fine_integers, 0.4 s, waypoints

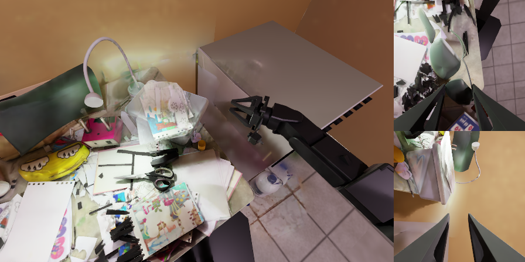R 542 -101 164, 43 90 -5, 2 5 100, 35. L 6 457 124, 15 -31 -94, -92 -39 -1, 51. Base. Camera 218 24 564, 50 -1 -86, -1 -100 1
54240,-10126,16372,4583,20336,19304,3524,602,45699,12431,24336,-16196,4462,5055,0,0,0

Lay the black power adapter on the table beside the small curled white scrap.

54169,-10046,16418,4628,20249,19428,3520,-4130,48025,8524,23087,-17524,3666,4101,-31,26,15
